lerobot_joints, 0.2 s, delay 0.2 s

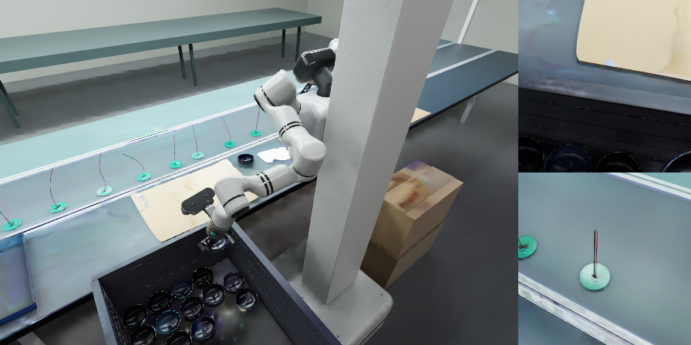R joints 48 34 -139 -118 -93 -41 206, 369 -221 189, 43 25 -87, 50 -87 0, 13. L joints 64 -94 50 77 84 76 -102, -71 531 57, 43 8 -90, 17 -98 -1, 3. Camera -635 742 790, 64 -47 -60, -59 -81 0
{"right_j1.pos": 48.1, "right_j2.pos": 33.5, "right_j3.pos": -138.7, "right_j4.pos": -117.9, "right_j5.pos": -92.9, "right_j6.pos": -40.6, "right_j7.pos": 206.0, "right_grip.pos": 20, "left_j1.pos": 64.1, "left_j2.pos": -93.6, "left_j3.pos": 50.3, "left_j4.pos": 77.4, "left_j5.pos": 83.9, "left_j6.pos": 76.5, "left_j7.pos": -101.9, "left_grip.pos": 5}

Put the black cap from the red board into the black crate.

{"right_j1.pos": 48.1, "right_j2.pos": 33.5, "right_j3.pos": -138.7, "right_j4.pos": -117.9, "right_j5.pos": -92.9, "right_j6.pos": -40.6, "right_j7.pos": 206.0, "right_grip.pos": 21, "left_j1.pos": 60.1, "left_j2.pos": -102.8, "left_j3.pos": 53.9, "left_j4.pos": 77.0, "left_j5.pos": 92.8, "left_j6.pos": 67.7, "left_j7.pos": -105.1, "left_grip.pos": 0}
